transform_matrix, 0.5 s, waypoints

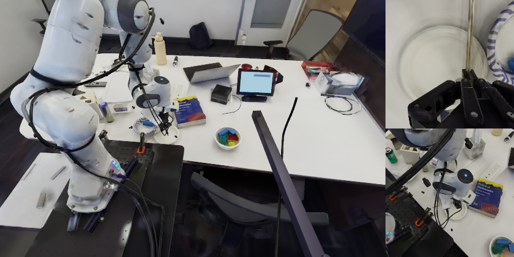R 382 -150 37, -1 12 -99, 61 79 9, 7. Camera -322 -387 850, 66 5 -75, 8 -100 0
matrix: -0.795 0.607 -0.009 0.382 0.602 0.790 0.116 -0.150 0.078 0.087 -0.993 0.037; gripper: 0.007

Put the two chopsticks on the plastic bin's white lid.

matrix: -0.798 0.603 -0.018 0.392 0.598 0.794 0.108 -0.134 0.079 0.075 -0.994 0.083; gripper: 0.000
